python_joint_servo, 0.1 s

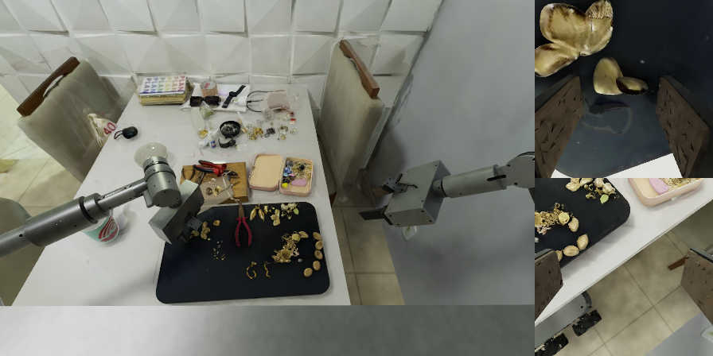R joints 93 -87 -78 -118 51 89 -34, 439 -266 170, 33 47 -82, 82 -57 0, 78. L joints 61 90 -49 -95 -33 95 54, 437 238 19, 0 0 -100, -90 44 0, 46. Torso joints 264. Base. Head 0 52. Camera 85 1 720, 62 0 -78, 0 -100 -1
right.servo_j([1.624, -1.527, -1.368, -2.054, 0.896, 1.551, -0.598])
right.gripper.move(0.078)
left.servo_j([1.066, 1.572, -0.860, -1.658, -0.572, 1.659, 0.941])
left.gripper.move(0.046)
torso.move(0.264)
base.move(0.000, 0.000, 0.000)
head.move(0.000, 0.899)

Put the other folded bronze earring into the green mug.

left.servo_j([1.071, 1.574, -0.854, -1.650, -0.567, 1.648, 0.943])
